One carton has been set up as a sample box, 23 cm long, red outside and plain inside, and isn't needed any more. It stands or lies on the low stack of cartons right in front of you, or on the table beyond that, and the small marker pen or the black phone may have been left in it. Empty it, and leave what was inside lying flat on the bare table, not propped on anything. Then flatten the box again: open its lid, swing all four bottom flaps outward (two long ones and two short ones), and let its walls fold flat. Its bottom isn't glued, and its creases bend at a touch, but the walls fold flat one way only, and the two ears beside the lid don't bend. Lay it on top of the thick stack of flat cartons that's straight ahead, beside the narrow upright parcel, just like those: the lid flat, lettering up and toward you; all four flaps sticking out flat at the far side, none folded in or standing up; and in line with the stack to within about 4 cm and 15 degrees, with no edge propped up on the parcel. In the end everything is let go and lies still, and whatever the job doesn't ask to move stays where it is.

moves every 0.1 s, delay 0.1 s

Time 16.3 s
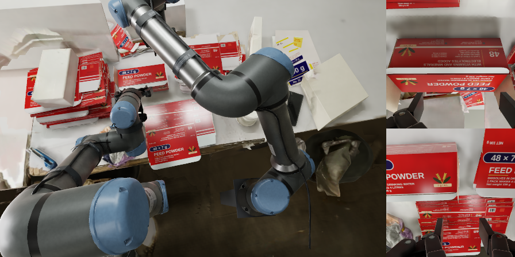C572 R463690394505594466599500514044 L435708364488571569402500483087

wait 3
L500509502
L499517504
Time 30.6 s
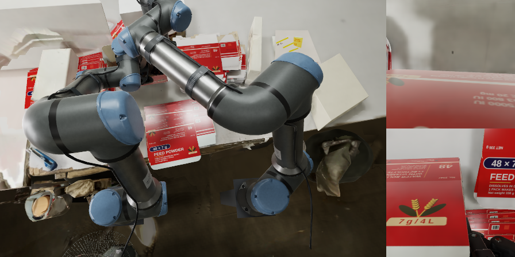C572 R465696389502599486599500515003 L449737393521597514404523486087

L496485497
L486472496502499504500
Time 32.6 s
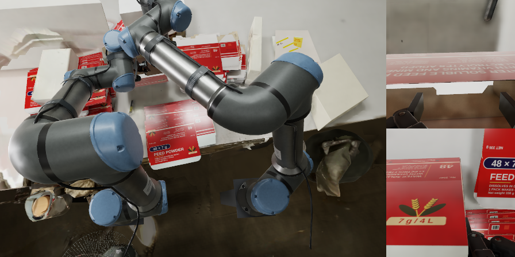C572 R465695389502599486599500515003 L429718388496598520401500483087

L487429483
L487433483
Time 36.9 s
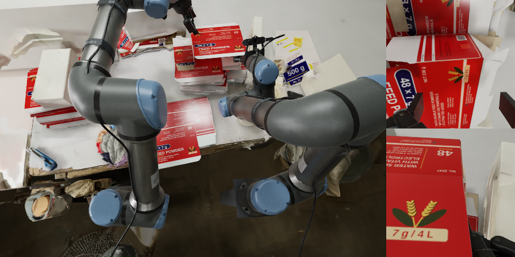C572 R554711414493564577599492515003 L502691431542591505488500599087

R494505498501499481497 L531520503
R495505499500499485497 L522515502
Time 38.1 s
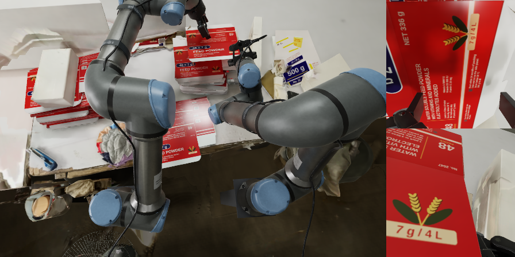C572 R552713413507562578594470516003 L514698433542591505488500599087

hold
hold
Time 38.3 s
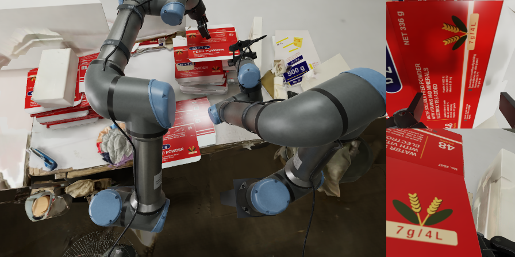C572 R552713413507562578594470516003 L514698433542591505488500599087

hold
R498499499500499500540 L499502503
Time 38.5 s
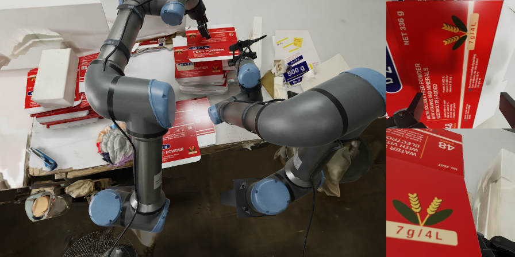C572 R552713413507562578594470516003 L514698433542591505488500599087

R496499498500500500540 L499505505
R489501496500500500540 L492512504
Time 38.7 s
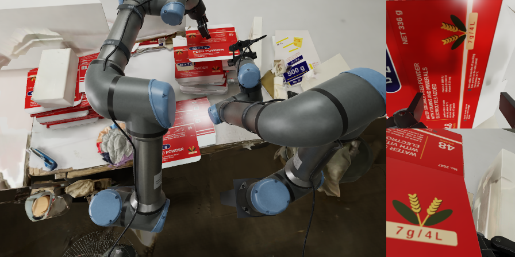C572 R551713413507562578594470516010 L514698433542591505488500599087

R484503494500500500530 L484516501
R481506487500500500517 L479521498
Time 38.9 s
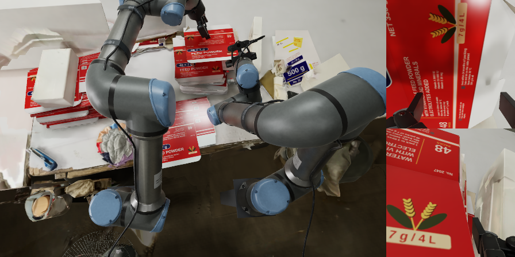C572 R549714412507562578594470516034 L513701434542591505488500599087

R481508482501500500505 L480518498
R486507474 L482521498
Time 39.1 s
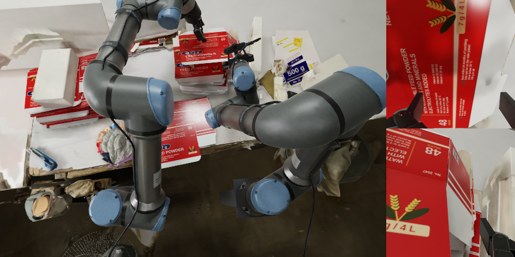C572 R546715410507563578594470516046 L509705434542591505488500599087

R492504470 L483523499
R497502469 L485526499
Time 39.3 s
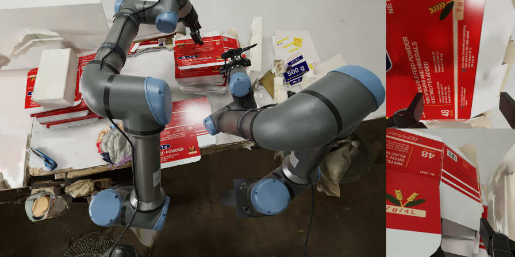C572 R544717405507562578594470516046 L506709433542591505488500599087

R498500472 L486528499
R500500477 L489528498
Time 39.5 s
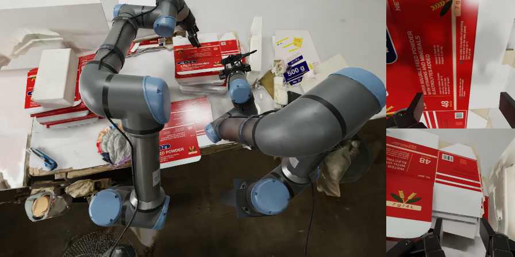C572 R543717399507562578594470516046 L503714433542591505488500599087

R501500480 L491526498
R501501484 L494522499
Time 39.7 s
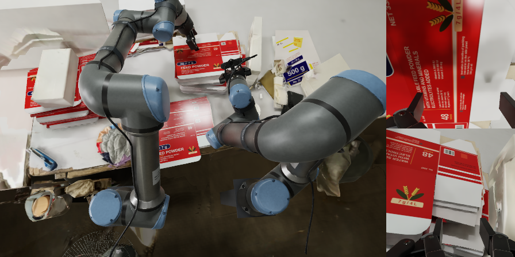C572 R544718395507562578594470516046 L501719433542591506488500599087

R501502485 L495520500
R501501483 L497515500
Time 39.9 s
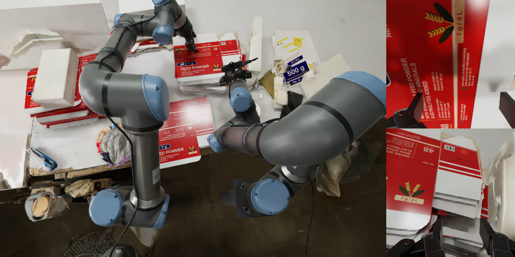C572 R544718392507562578594470516046 L500723433542591506488500599087

R502499480 L498510499
R501497487 L499505499
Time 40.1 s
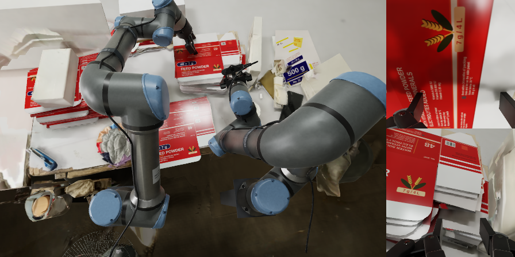C572 R544719389507562578594470516046 L500725433542591506488499599087

R500498495 L499503499
L499503499
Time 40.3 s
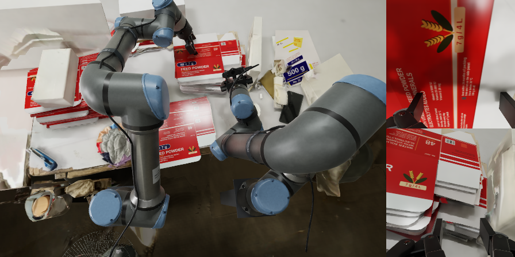C572 R545718386507562578594470516046 L500726433542590506488499599087

L499502499
L499502499
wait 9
R502495489500500500540 L500489499
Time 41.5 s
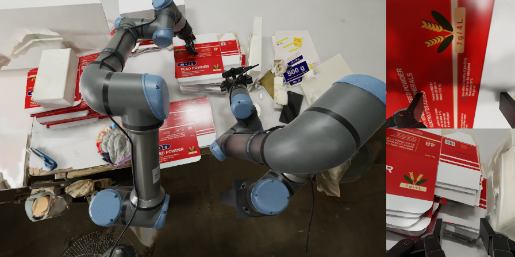C572 R544718386507562578594470516046 L500726433542590506488499599087

R504491478500500500540 L500476499
R508478471499500500540 L500455500
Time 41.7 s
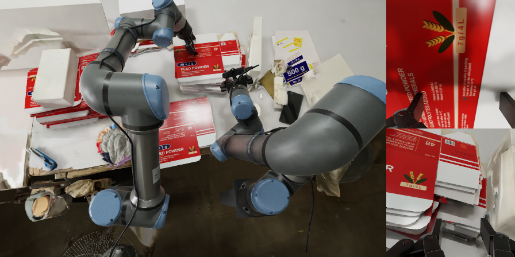C572 R545717384507562578594470516053 L500725432542591505488500599087

R511468473499500500528 L500440501
R513459479500500500516 L500446501
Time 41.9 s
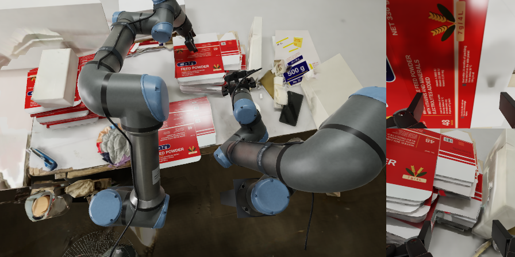C572 R547713379507562578594470516077 L500717432542591505488501599087

R512460484 L500459501
R508475492 L500479501
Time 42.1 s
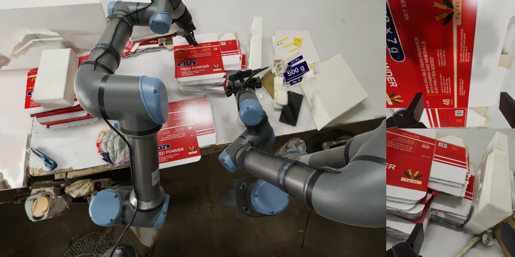C572 R549706375507562578594470516087 L500708432542591505488500599087

R503489497 L500488500
L500495500
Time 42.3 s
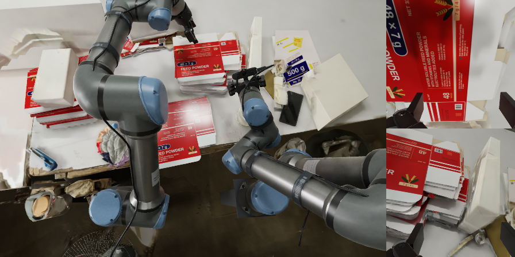C572 R551701374506562578594470516087 L500705432542591505488500599087

L500496500
L500496500
L500496500
L500497500
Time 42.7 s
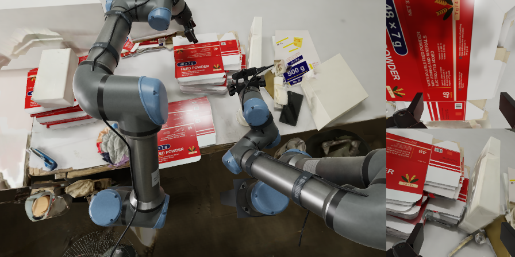C572 R551701374507562578594470516087 L500704432542591505488500599087

hold
hold
